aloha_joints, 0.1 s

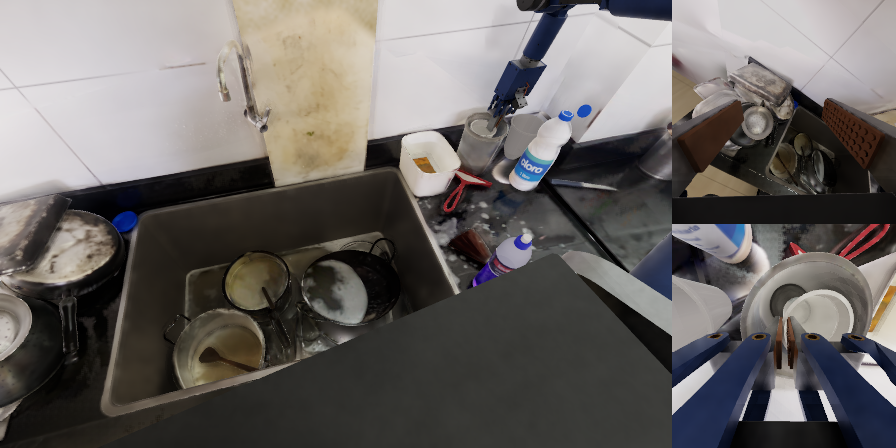R joints -20 28 -44 -62 -71 -8, 550 -720 150, 4 5 -100, 6 100 6, 4. L joints -96 -74 -146 105 -129 152, 328 520 484, 80 -2 -60, 27 -88 40, 75. Torso joints 238. Base. Head -21 55. Camera 17 -23 730, 54 -21 -81, -38 -93 -1
[-1.681, -1.289, -2.552, 1.830, -2.246, 2.648, 1.00, -0.358, 0.481, -0.776, -1.075, -1.240, -0.140, 0.05, 0.238, 0.000, 0.000, 0.000, -0.366, 0.961]

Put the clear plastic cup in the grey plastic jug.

[-1.681, -1.289, -2.552, 1.830, -2.246, 2.648, 1.00, -0.366, 0.488, -0.772, -1.072, -1.232, -0.143, 0.00, 0.238, 0.000, 0.000, 0.000, -0.366, 0.960]
